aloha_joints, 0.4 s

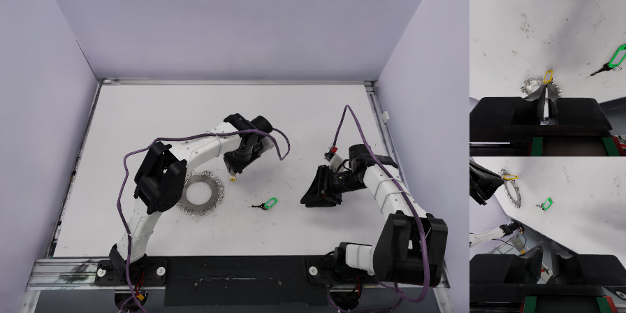R joints -7 73 44 -56 -42 7, 181 -209 109, 14 66 -74, -15 -72 -67, 15. L joints -48 126 108 -65 -7 4, 303 9 73, 18 0 -98, -77 -62 -14, 3. Camera -172 9 946, 52 0 -86, -1 -100 0
[-0.836, 2.206, 1.891, -1.127, -0.128, 0.072, 0.04, -0.117, 1.277, 0.770, -0.975, -0.730, 0.128, 0.17]

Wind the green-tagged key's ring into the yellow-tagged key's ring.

[-0.713, 2.061, 1.778, -1.053, 0.256, 0.069, 0.00, -0.117, 1.277, 0.770, -0.975, -0.730, 0.128, 0.17]
